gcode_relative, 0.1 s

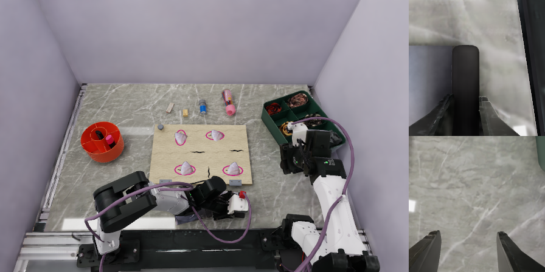R 225 -319 158, 62 8 -78, 16 -99 3, 43. L 100 -125 24, -16 -82 -55, -98 18 1, 20. Camera -152 30 972, 53 -7 -85, -8 -100 3

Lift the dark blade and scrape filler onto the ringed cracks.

T1 G91 G1 X0.0 Y0.0 Z0.0 A0.0 B0.0 C0.0 S42.9
T2 G91 G1 X-0.1 Y-0.7 Z1.5 A-0.3 B0.0 C-0.1 S0.0
